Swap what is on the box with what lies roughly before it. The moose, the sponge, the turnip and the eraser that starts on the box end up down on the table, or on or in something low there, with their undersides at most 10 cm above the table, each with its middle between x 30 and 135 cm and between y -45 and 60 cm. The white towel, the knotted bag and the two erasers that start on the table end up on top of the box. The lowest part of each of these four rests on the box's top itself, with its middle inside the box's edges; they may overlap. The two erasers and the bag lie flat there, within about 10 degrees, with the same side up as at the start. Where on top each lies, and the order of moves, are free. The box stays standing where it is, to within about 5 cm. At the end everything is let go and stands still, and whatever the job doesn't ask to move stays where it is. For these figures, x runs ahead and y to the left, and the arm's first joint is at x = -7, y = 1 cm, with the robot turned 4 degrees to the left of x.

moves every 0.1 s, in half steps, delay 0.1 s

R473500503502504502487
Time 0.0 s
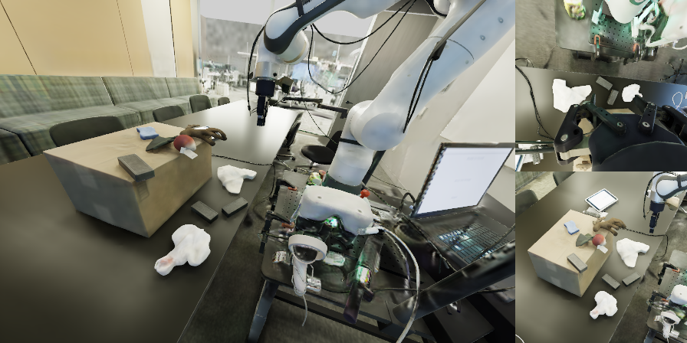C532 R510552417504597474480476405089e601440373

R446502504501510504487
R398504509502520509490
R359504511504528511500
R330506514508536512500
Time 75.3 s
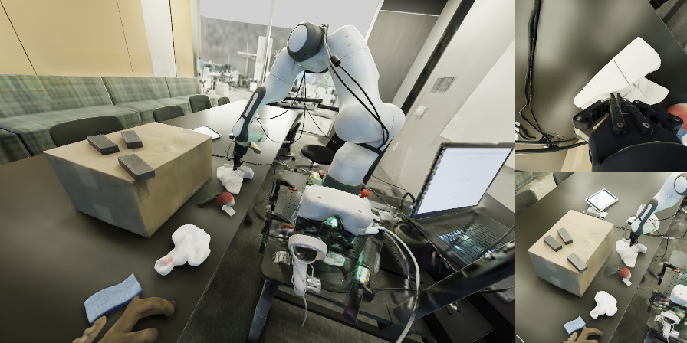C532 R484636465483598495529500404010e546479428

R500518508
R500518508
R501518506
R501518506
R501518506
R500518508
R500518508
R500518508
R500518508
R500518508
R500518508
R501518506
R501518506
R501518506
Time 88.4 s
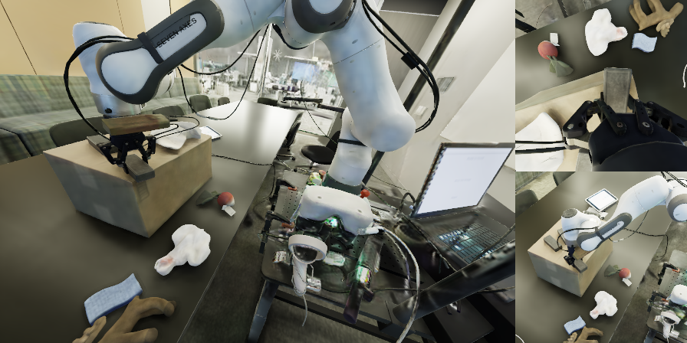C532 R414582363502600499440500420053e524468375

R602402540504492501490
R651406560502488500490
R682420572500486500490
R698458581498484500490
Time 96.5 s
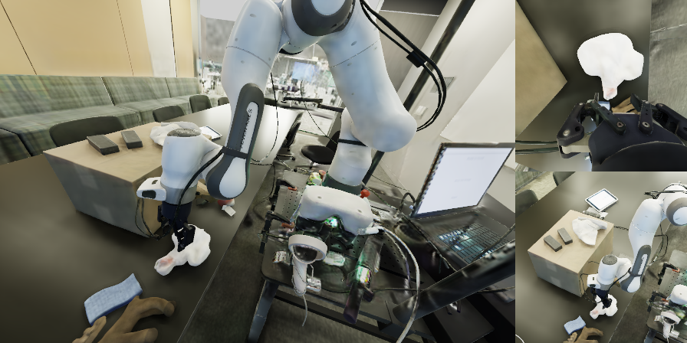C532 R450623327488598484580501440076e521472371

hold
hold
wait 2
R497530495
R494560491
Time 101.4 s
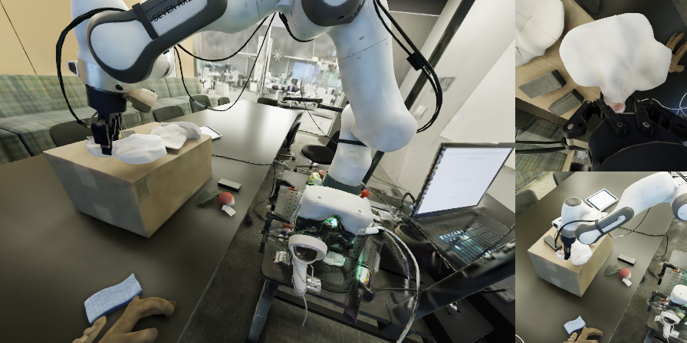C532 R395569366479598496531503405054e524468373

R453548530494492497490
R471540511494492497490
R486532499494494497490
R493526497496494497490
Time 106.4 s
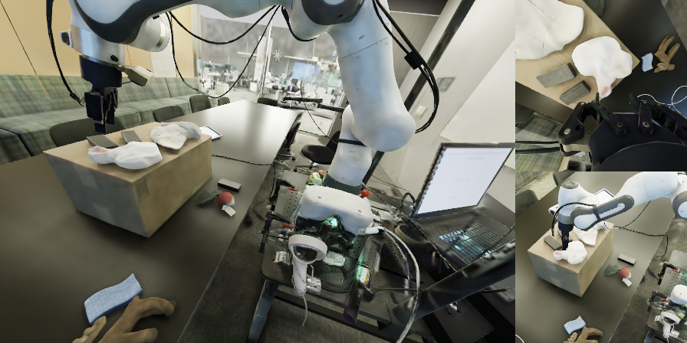C532 R395553367481598493534500406071e527465375

R496498501
R496498501
R496498501
hold
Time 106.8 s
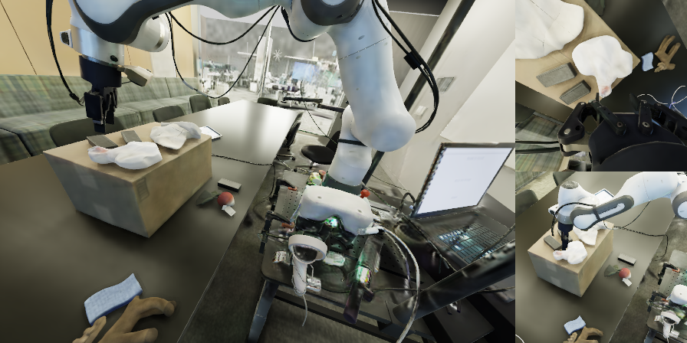C532 R394553367480598493534500406071e526465375

hold
hold
hold
hold
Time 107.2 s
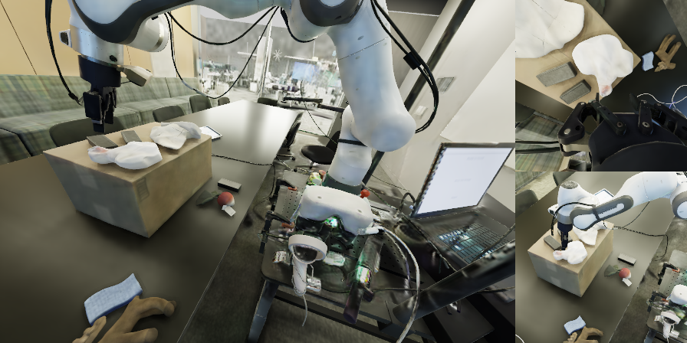C532 R394553367480598493534500406071e526465375

hold
hold
hold
hold
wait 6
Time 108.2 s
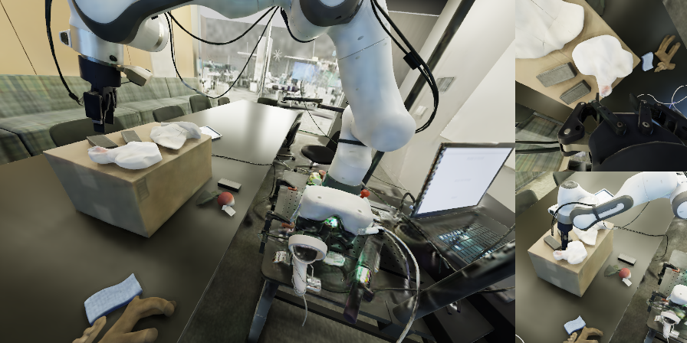C532 R394553368480598493534500406071e526465375

done
